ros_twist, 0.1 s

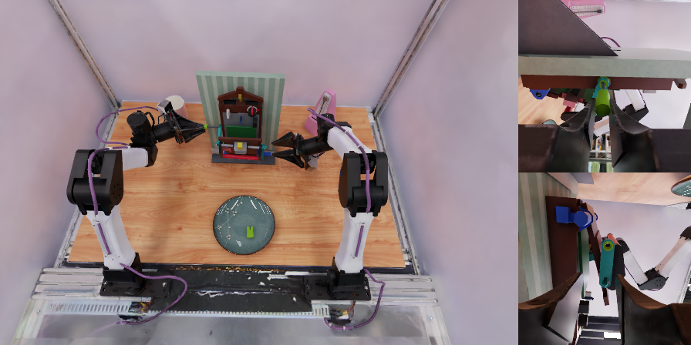R 418 -118 151, 4 86 -51, -100 1 -5, 39. L 467 139 200, 48 -88 -1, 1 -1 100, 16. Camera -120 -49 917, 50 -1 -86, 1 -100 2

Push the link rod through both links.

right_twist: {linear: {x: -0.007, y: -0.004, z: -0.005}, angular: {x: -0.01, y: 0.01, z: -0.04}}
right_gripper: {position: 0.040}
left_twist: {linear: {x: 0.000, y: 0.000, z: 0.000}, angular: {x: 0.00, y: 0.00, z: 0.00}}
left_gripper: {position: 0.000}
